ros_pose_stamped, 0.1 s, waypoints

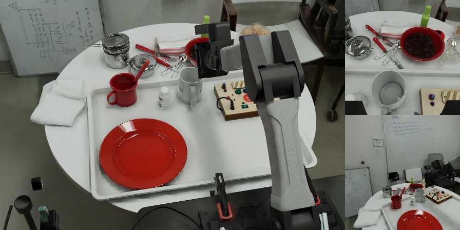R 603 4 157, 79 1 -61, 1 -100 0, 34. Camera -277 288 947, 67 -13 -73, -20 -98 0
pose: {position: {x: 0.6025, y: 0.0041, z: 0.1568}, orientation: {x: -0.897, y: -0.007, z: -0.441, w: 0.003}}
gripper: {position: 0.0340}

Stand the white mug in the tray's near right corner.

pose: {position: {x: 0.6341, y: -0.0015, z: 0.1388}, orientation: {x: -0.900, y: -0.006, z: -0.437, w: 0.004}}
